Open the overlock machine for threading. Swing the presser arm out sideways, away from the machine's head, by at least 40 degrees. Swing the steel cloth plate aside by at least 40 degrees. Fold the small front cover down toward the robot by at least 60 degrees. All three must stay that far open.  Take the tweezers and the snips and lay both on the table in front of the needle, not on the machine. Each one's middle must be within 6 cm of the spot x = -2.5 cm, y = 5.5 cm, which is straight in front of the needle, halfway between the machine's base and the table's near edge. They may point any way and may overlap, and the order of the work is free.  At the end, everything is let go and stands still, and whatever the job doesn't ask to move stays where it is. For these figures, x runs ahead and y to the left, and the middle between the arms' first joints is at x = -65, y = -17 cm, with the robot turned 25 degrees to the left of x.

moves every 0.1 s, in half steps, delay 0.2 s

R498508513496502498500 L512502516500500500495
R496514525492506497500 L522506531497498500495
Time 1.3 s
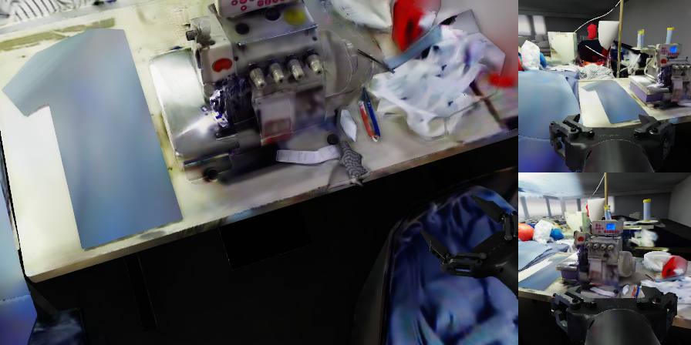C563 R570731355445529578582503557103e633738213 L416733300492531595600499509104e456738150

R492514531492506497495e538486543 L534504542497500500492e452490513
R491514529495504497495e547476544 L538502546497500500494e438482512
R494522529492504494493 L540508545496500501491
R494520529490506495500 L538504546497502500494
R492514531492506497495e539476553 L537502548497502500491e447500536
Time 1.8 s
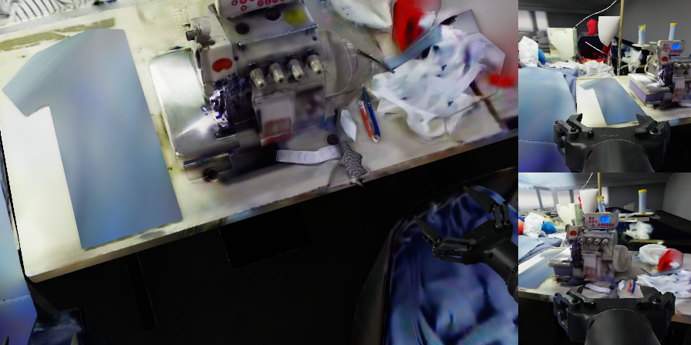C563 R569736362451537579585504552098e639736222 L423735310490534593599499511094e447738155

R492518531492506497500e548462554 L534504547497500500494e440492537
R495520531492506497500 L537506545497500500491
R494520529492504497500 L537506545497500500494
R494518532490504495495e536464562 L535504546497500500491e443494553
R494518532492506494495e534458566 L533508546496500501494e437486556
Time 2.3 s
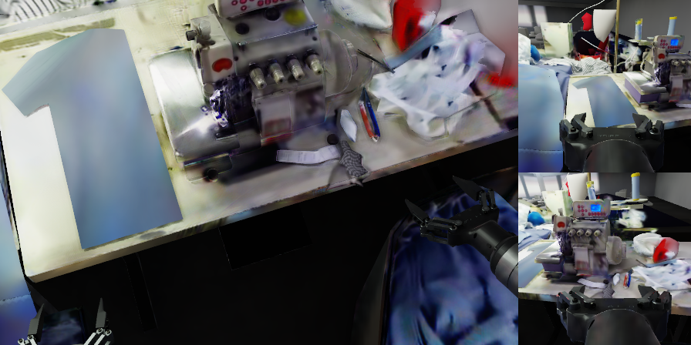C563 R568739369456544578588505547093e646732235 L431737320490537592599499511083e437740165

R495518531493506495493 L533508546496500501491
R494520529492506497500 L534506547496498498494
R497518532490506495495e516470563 L533506546497498500491e460498570
R494516532490506495500e517462565 L533506546497500500494e463496567
R497516532493506495495 L531508547497500500491
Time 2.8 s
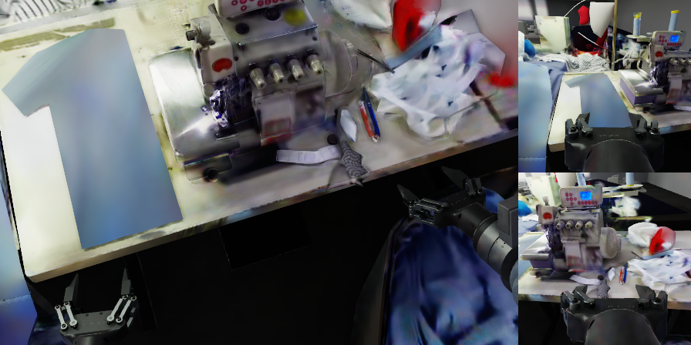C563 R566745377462553576591506541084e651726251 L440739333489540591599499513070e426740183

R494518532493506495500 L530506549496500501494
R495518534490506495495e501476558 L533508546496498498491e478498575
R495514534492506497500e502470560 L531504547497498500494
R499514535493506495500 L531508547496500501491
R497518532490506495500 L534508547497500500494e494500572
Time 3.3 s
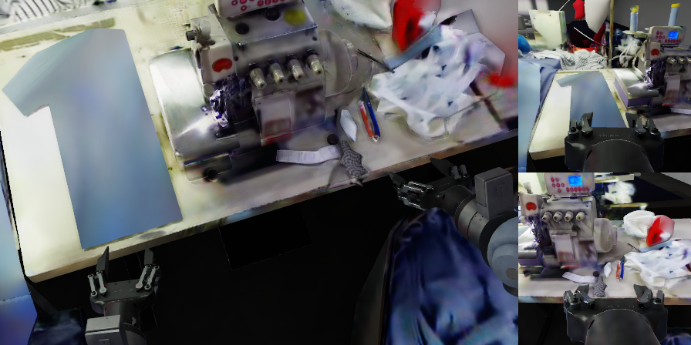C563 R565749385469560574593505535078e651720266 L449741345488544589599499514058e421741201

R495516534492506497495e491478553 L530508546497498500491
R498514534493506495495e491476550 L531508547496498501494
R498518534492506494494 L532508549496498501491e504496571
R497516532493506495500 L531508547497498500494e501490568
R495516534492508497495 L531508547497500500491
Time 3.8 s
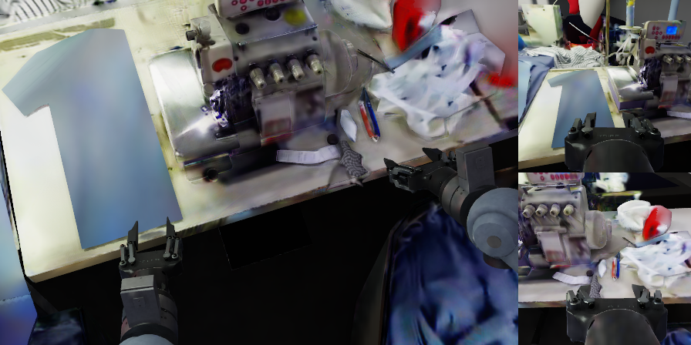C563 R564754393475567570595503530072e648716279 L457743356487547587599499515046e423743219

R497518532492506497500e484478549 L531508547494500500494
R495516534493506495495e483478544 L530508546494498500491
R499516533493506495500 L530508546497498500494e503478564
R495516534493506498500 L530512546497498500491e495470563
R498520531492506497500e478486538 L525508547496498501494
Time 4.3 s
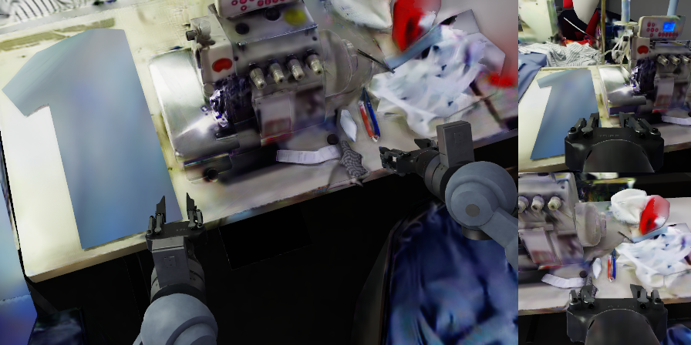C563 R562759400481572566597502525065e643713290 L467745368487550586599498516034e428742235

R498520531493506495500e479482537 L531508547496498501491
R498518534495506497500 L531508547496498501494e513476560
R495522531496504498494 L530510546496498501491e506466561
R497522530496504498494 L524506548496498501494
R497524527495504497495e483482529 L531510547494498500491
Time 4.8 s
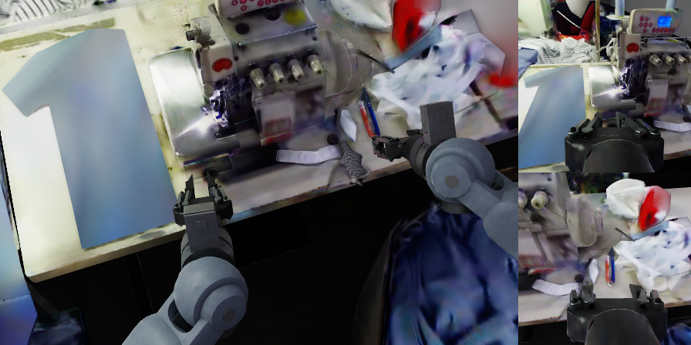C563 R561764408486576563598501520063e637712298 L474746380485552584598500518023e431736250

R495522528e483478529 L528510547496498501494e516468555
R497520530497502497500 L530510546496498501492e511458555
R498522528496504498500 L523506547497498503494
R499514517 L515504529
R504506507e505466514 L511508525e500466530
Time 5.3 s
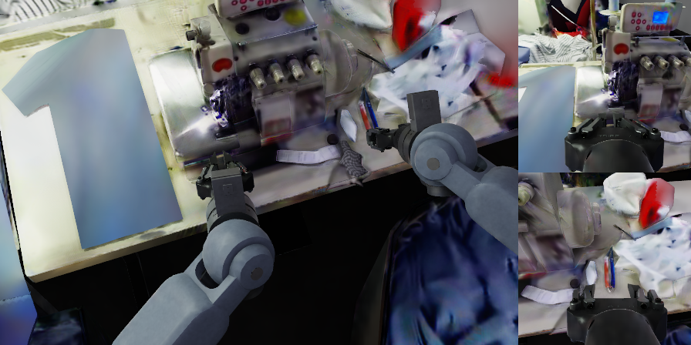C563 R559770414489579560598500518058e633709304 L483748391485555582598500518010e435729263

Re511456512 L515506526497498500500e499456535
R505496503 L514500528
L509500519
L508504515500498500491e499470520
Re506464510 L508502515500498500491e494462524
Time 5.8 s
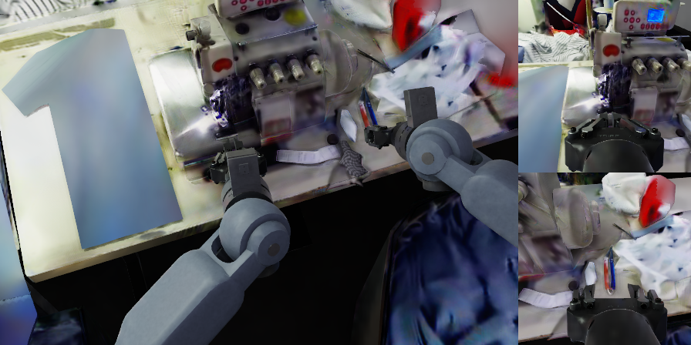C563 R559770415489579560598500517058e632705307 L487750397484557581598500519009e438723270

Re506458513 L505496517
R505494503 L506500513
L511502512497500500500
L509502513e502470520
Re504466510 L505500512e496466517
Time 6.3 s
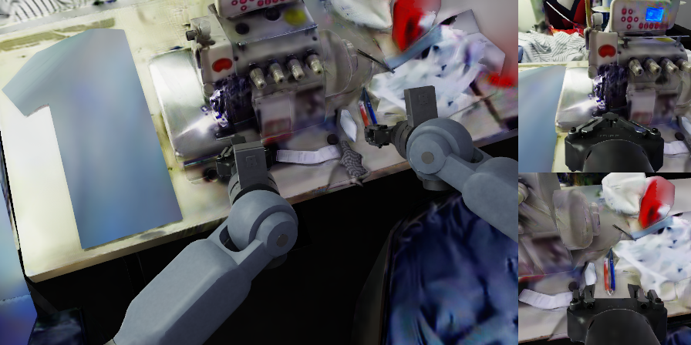C563 R559770415489579560598500518058e633701308 L489751400483558580598500520000e438718274

Re502468509 L498496507
R503496503
hold
hold
hold
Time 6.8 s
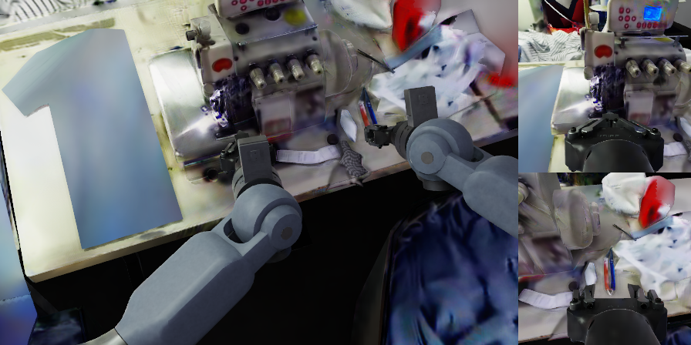C563 R559770415489579560598500518058e633699309 L490750401483558580598500520000e439715276

hold
hold
hold
hold
hold
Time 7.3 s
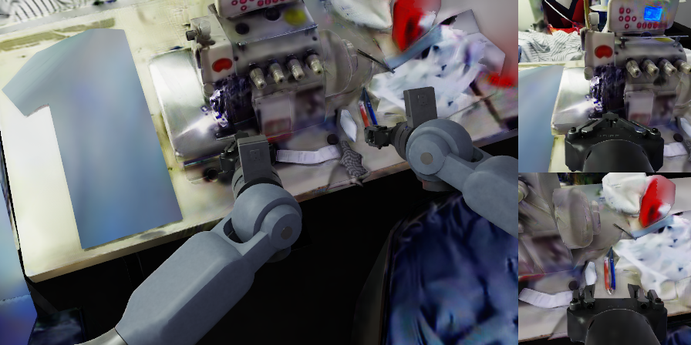C563 R559771415489579560598500518058e633698309 L490750401483558580598500520000e439715276

R499514511500498500493 L496510511
R497526521500498500493 L493520522
R498538525499498499489 L490528531
R498542525499498499492 L489528533
R501542526499498499493e478496517 L488526529e511486512
R500540524e476492518 L490524528e509486513
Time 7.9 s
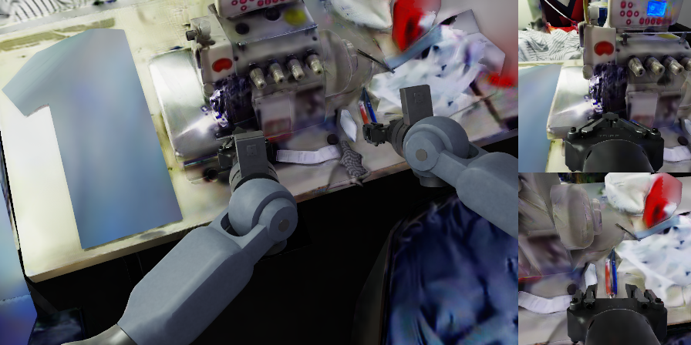C563 R558776420488579560598500520046e629699311 L488755407484558580598500520000e440714278

R501532526 L491516524
R500530521 L493514517
R502524514 L488506511
R502520509 L483502507
R501512504501500499460e494488508 L473498503
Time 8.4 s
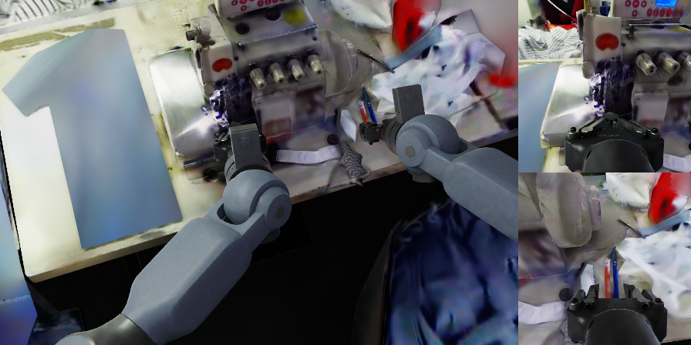C563 R557784425487579559598500520043e624700315 L486760412484558580598500520000e442713279

R500506500500500500460e497482508 L465500499
R500500500500500500469 L459498496500506500500
R501500501500500500475 L458496495500512500500
R503502500500500500475 L447496494501514501500
R501502499500500500475 L452496494501518501500
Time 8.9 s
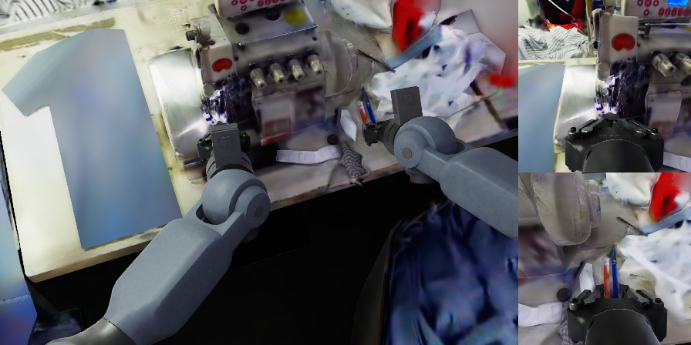C563 R557786426487579560598500520026e623698316 L478760412486558580599500517000e437711277

R498492489500498500490e507482502 L451498496500516500500e451472474
R494484481500496500490e514476498 L448496498500514500500e456470477
R491478468501488499490 L448496501500512503500
R489480457500484500490 L445500504500512503500
R496478447500486500490 L447502509500512500500
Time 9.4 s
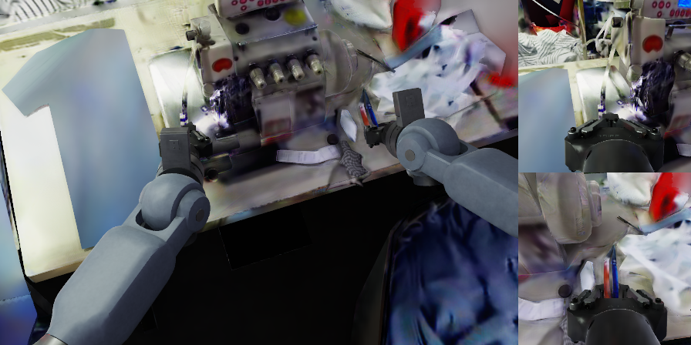C563 R557783422486579560597500524026e627695314 L464759411499558582600500502000e424705269

R499468448500488500490 L441502512499510501500
R502466451500490500490 L447502512499510501500
R501468459500492500490 L455500513501508501500
R497480473 L468502509
R495490488 L489492496
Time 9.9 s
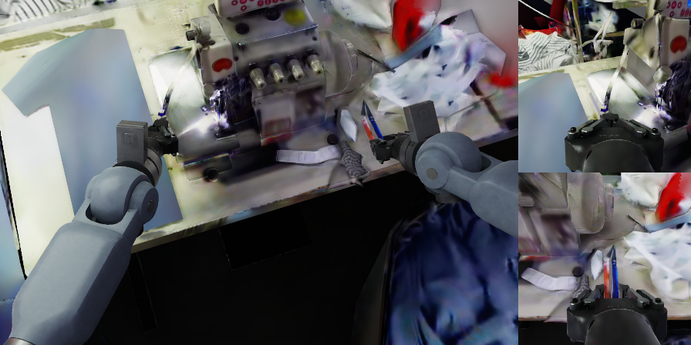C563 R558777410480579557594499533026e635690309 L452759414508557582600500490000e419701267

R495496497e498482504 L504482489e489480496
Re497478505 L509478489e489476496
L509486495
L507492493
L506492492
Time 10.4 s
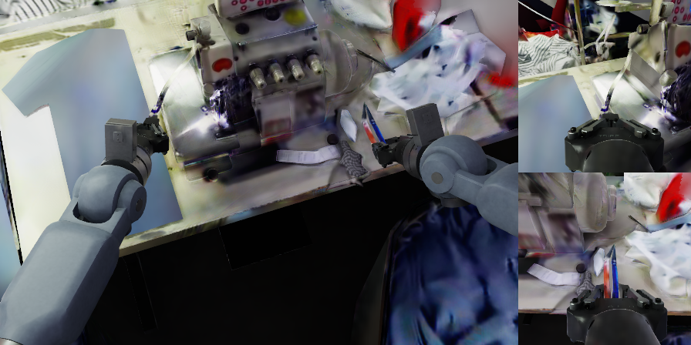C563 R558775409480579557594499534026e637687308 L451756413508557582600500491000e417697266

L506486492
L507484493
Re498484504 L506484492e493480498
Re498482504 L506490495e496478501
L501496499
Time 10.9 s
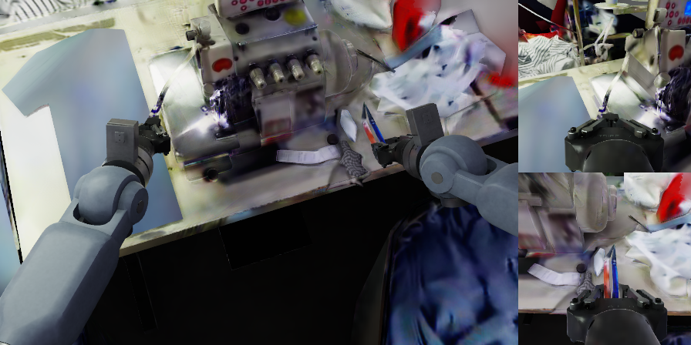C563 R558776409480580557594500534026e637687308 L453753411508557581600500491000e416696265

hold
hold
hold
hold
hold
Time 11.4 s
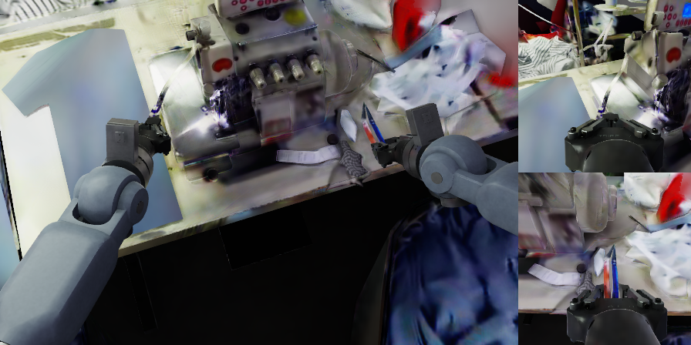C563 R558776409480579557594499534026e636685309 L453753411508557582600500491000e415694265

hold
hold
hold
R498498494500494500490 L520500498499496501500
R495496488500488500490 L538502498499492501500
R496492480501480499490 L565500498500492497500
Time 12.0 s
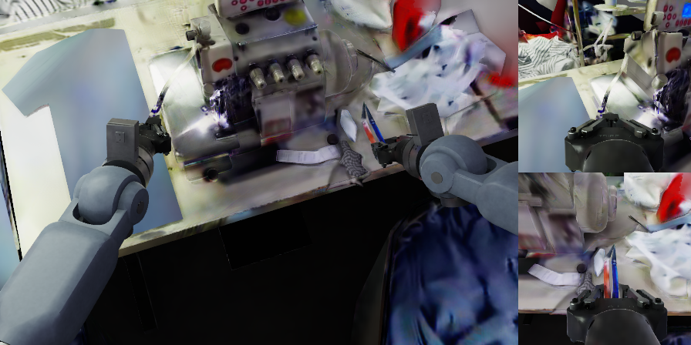C563 R557775409478579557593500536026e637684308 L452753410505558582600501493000e416695266

R492488473501470499490 L565504496500490497500
R486488469501466499490 L563504495499490499500
R485488471501466499490 L564502497499490499500
R480490472501464499490 L562502498501488499500
R479490479501464499490 L561504497501488499500
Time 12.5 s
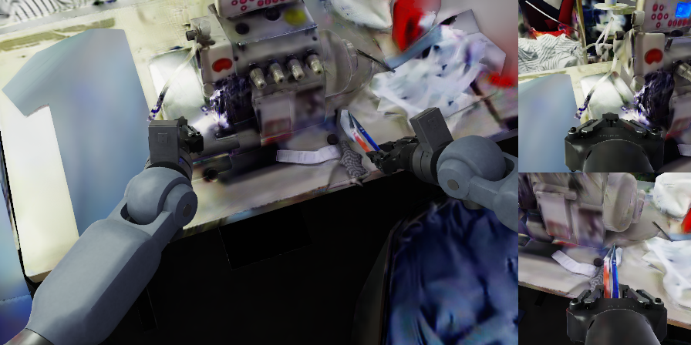C563 R553773403466579551582499557026e640682305 L465753410498558581600501502000e421697270

R477494486501464499490e494480508 L563506495499490499500
R475496490501466499490e488480513 L560502498499490499500
R472496493501466499490 L557502498500488500500
R470496497503464500490 L555506496500488500500
R470498500503464497490 L555508496499488499500
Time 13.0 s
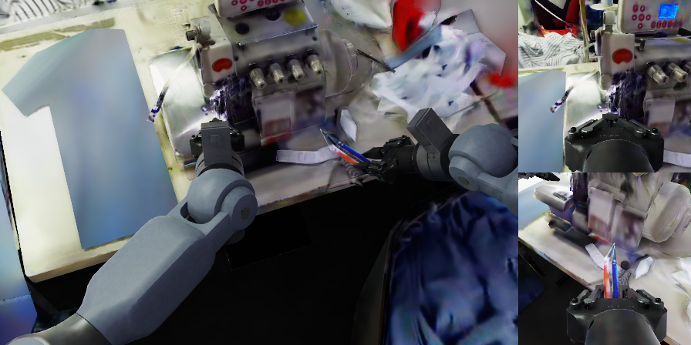C563 R544771396449578535555498584026e639678307 L481753409487557581599501515000e433702278

R470498500503466497490 L554510498499488499500
R467496499503466500490 L540528500499492499500e546532513
R470500500501466499490 L523548499499494499500e534538502
R467502499503466497490 L501558499
R463500501503464497490 L499552499
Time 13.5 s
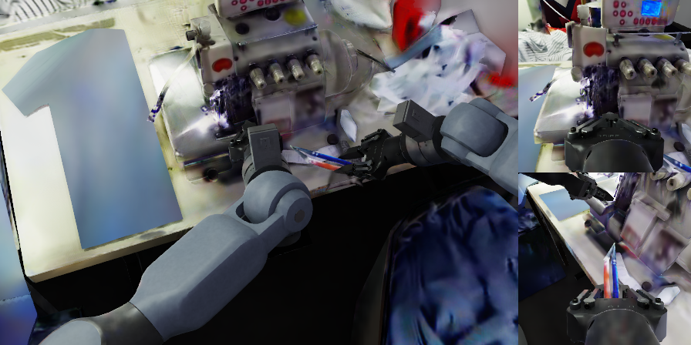C563 R534770393440578517523496597026e630677314 L493758409481558580597500523000e443707283

R460504498503466497490 L488530495
R459504502504468499490 L479514492
R458506497501470499490 L470502484500504500500
R460510498501474499490e443524526 L466500477
R460512498501476499490e448526522 L464500471500506500500
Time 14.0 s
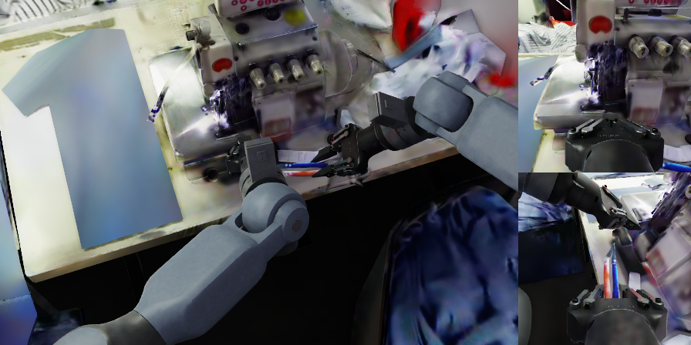C563 R521770391438578498489494599026e617678322 L489764407481558579597500523000e442710280

R458512497500480500490 L465502467500508500500
R453512499501484499490 L461502465500508500500
R456514499501486499490 L460500466500508500500
R456516496501484499490 L459500469500508500500
R458518495501486499490 L458500470500508500500e455506455
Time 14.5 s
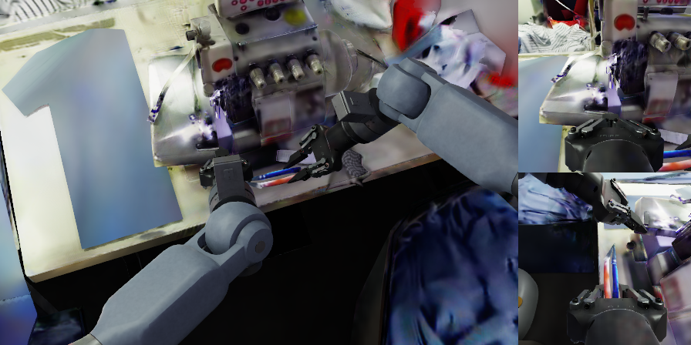C563 R509773388440579486470493595026e602683327 L478764399486558580598500517000e428710271

R458524495500490500490 L458500473500508500500e456508453
R461530495500492500490 L456502475500508500500
R465538494 L456502477500508500500
R469542492 L452502479500508500500
R485538495 L452500481500508500500
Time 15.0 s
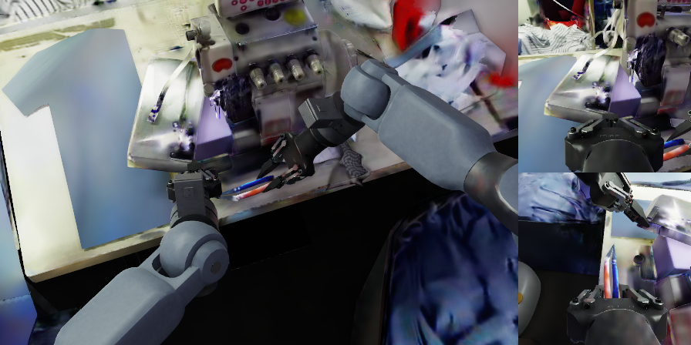C563 R497779386442579481461493592026e590687330 L466764392491558581599500510000e417709260

R496532498 L450500486500508500500
R502518506501500499514e496522496 L450498488500508500500
R503508503501500499513e500514497 L445498490500506500500e475496463
R499500501499502501510 L445498492500506500500e480496465
L447502494500506500500
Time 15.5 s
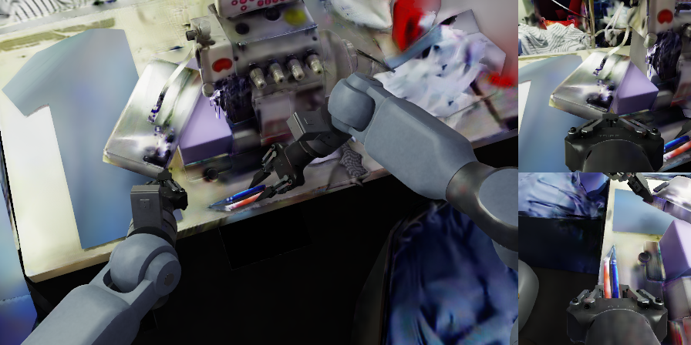C563 R495785385442579481460493591035e586692329 L454764389498558582600500503000e409705251

R503502503 L444504497499506501500
L446502500499506501500
L478484484
L506470468
L523458453501504499514
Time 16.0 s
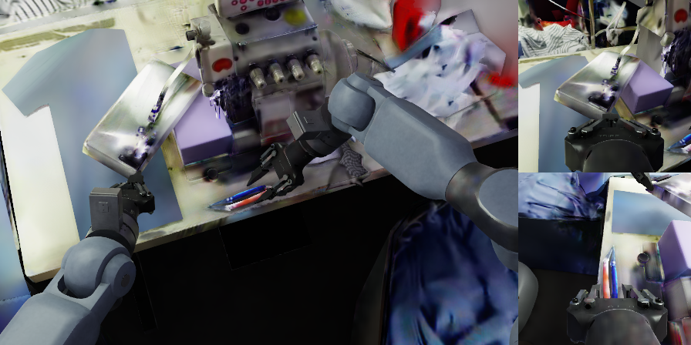C563 R495785385442579481461493592037e586692329 L442764386501558581600501498000e404702243

L515450447503506500514
L503452444503504500511
L506452444503506497523
L499454442501508499521
L495454443503508500514
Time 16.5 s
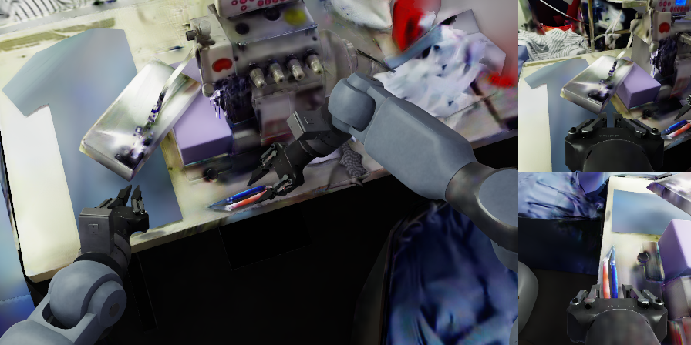C563 R495786385442579481461493592037e586692329 L444755374503557582600500496015e399698233

L501468465503506500500
L499470463503506500521
L496460450501506499520
L488452444503506500514
L501466465503506500500
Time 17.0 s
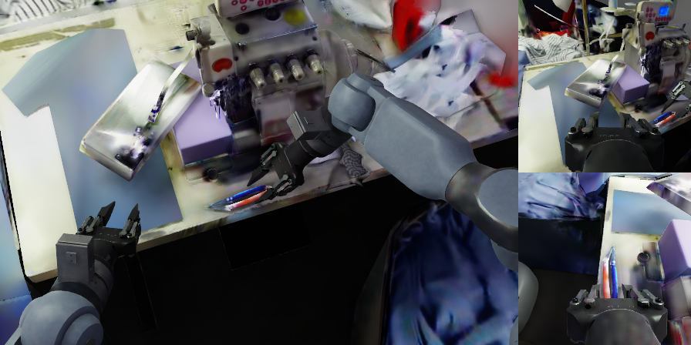C563 R495786385442579481461493592037e586692329 L441745360508556582600500490049e395692218

L498472464503506500521
L497466457501506499520
L490464458501504501514
L501470467503506500500
L500480476
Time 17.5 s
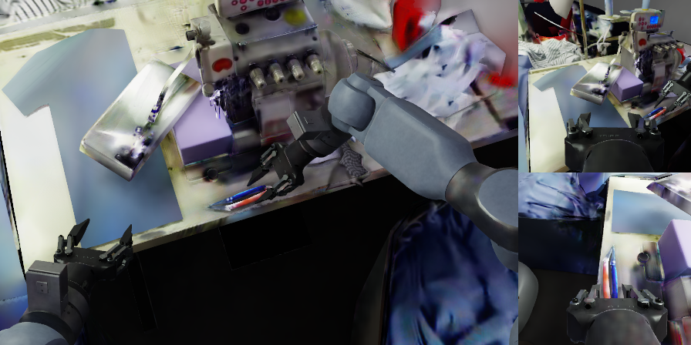C563 R495786385442579481461493592037e586692329 L440736349512555583599500486071e393687205

L497482481500502500511
L500482484500502500511
L499484487501502499507
L499490487
L498490489
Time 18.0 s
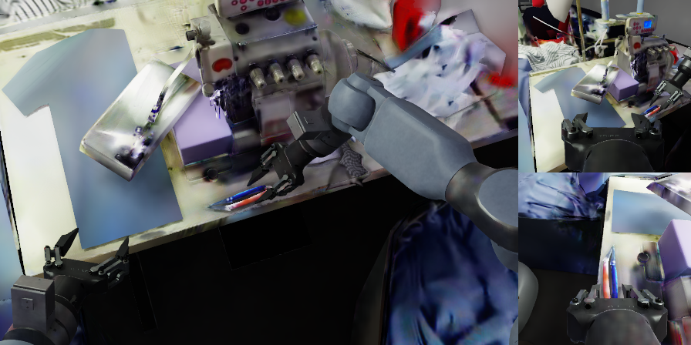C563 R495786385442579481461493592037e586692329 L439733344514554583599500484081e394684198

L499488490501502501500
L501486489
L499490493
L500494497
hold
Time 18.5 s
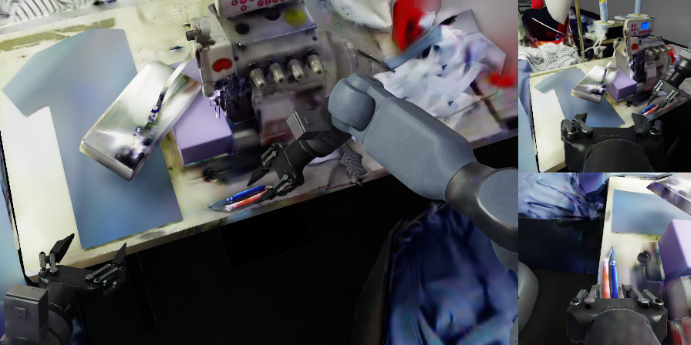C563 R495786385442579481461493592037e586692329 L439730341514554583599501483081e394683194

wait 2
R504474502
R508450503
R538430519505514503500
R566426527507528505500
R585430527507532505500
